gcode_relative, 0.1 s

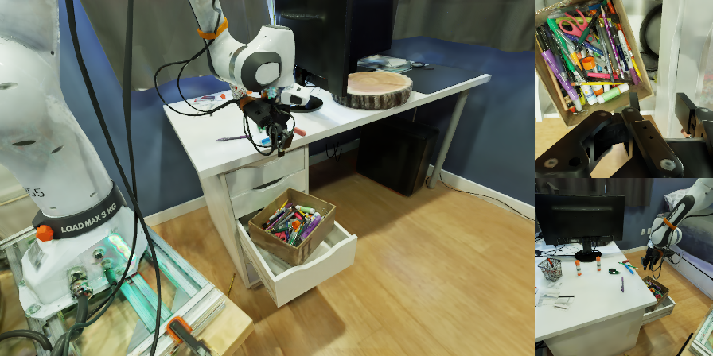R 509 -12 29, 3 9 -100, 32 94 10, 38. Camera -26 -501 438, 57 58 -58, 67 -74 -9

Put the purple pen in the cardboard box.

G91 G1 X2.6 Y25.2 Z7.8 A-0.7 B0.3 C-2.5 S38.0
